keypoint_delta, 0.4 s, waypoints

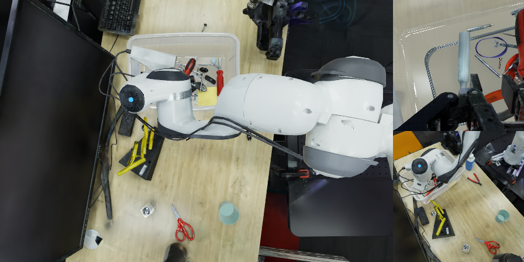R -120 919 245, 11 91 40, 97 0 -25, 27. Camera 1029, -1 100 5, 100 1 0

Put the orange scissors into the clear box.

R532402399500516458502508471
